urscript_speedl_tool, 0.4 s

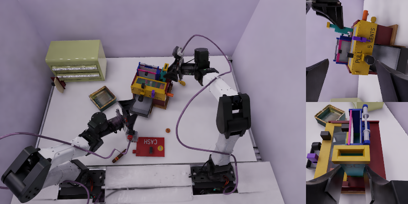R 76 751 617, -93 25 26, 27 -1 96, 34. L -73 769 418, 86 9 50, 7 95 -30, 86. Camera 958, 1 86 51, 100 -1 0

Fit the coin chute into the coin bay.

speedl(in_tool([-0.008, -0.002, 0.006, 0.00, 0.00, 0.00]), a=5) # right
rq_move(255) # right
speedl(in_tool([0.000, 0.000, 0.000, 0.00, 0.00, 0.00]), a=5) # left
rq_move(0) # left
